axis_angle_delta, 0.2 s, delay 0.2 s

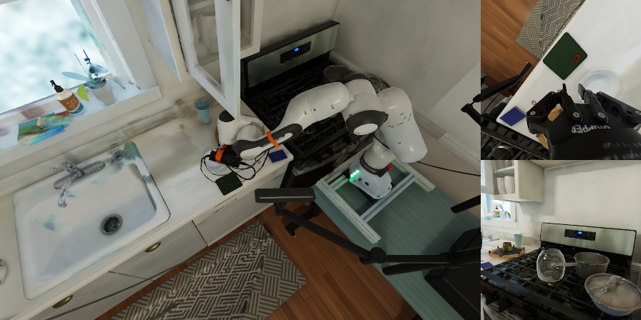R 599 -384 87, 2 1 -100, 65 -76 1, 35. Camera 867 132 1056, -28 -44 -85, -84 54 0

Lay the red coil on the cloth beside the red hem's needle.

position: 6.5 2.6 -4.2; rotation: 0.00 0.08 -1.00 21.2; gripper: 3.4
